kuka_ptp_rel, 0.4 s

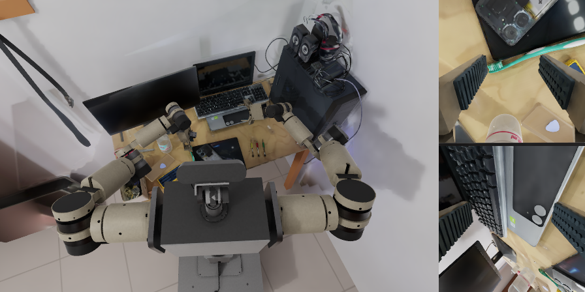R joints -30 82 39 -46 -109 -47 -98, 656 -157 89, 46 59 -66, -72 -20 -67, 75. L joints -143 -109 147 -55 -39 93 37, 466 119 83, -1 -14 -99, -100 10 0, 53. Camera -188 -18 1236, 49 -1 -87, -5 -100 -2

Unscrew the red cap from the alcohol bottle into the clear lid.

R: PTP_REL {A1 0.06, A2 -0.51, A3 -0.16, A4 -0.93, A5 0.06, A6 -0.25, A7 0.49}
R: GRIP(75.5)
L: GRIP(54.2)
